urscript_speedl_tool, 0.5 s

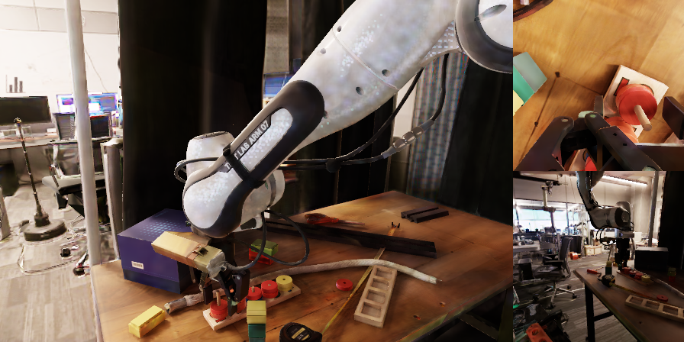R -85 425 583, 0 100 0, -82 0 58, 56. Camera 461, -1 25 97, 100 3 0

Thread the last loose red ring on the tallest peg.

speedl(in_tool([-0.002, -0.001, -0.039, 0.00, 0.00, -0.01]), a=5)
rq_move(84)
